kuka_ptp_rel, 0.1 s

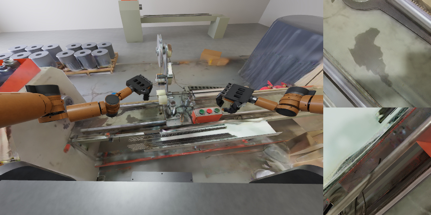R joints 130 -18 17 80 -127 -34 14, 621 -425 257, 0 0 -100, -98 -20 0, 30, tips -96 -78 145, -90 -107 149, -67 -124 145, -37 -90 42, -19 -109 34. L joints -134 -68 -31 63 -127 26 -96, 739 130 245, 0 3 -100, 100 6 0, 31, tips -97 79 144, -91 109 149, -66 124 145, -36 90 43, -18 109 35. Torso joints 572. Base. Head 0 50. Camera 97 1 853, 65 1 -76, 1 -100 0

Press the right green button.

R: GRIP(29.7)
L: PTP_REL {A1 0.05, A2 0.03, A3 -0.02, A4 0.00, A5 0.17, A6 -0.05, A7 -0.18}
L: GRIP(29.6)
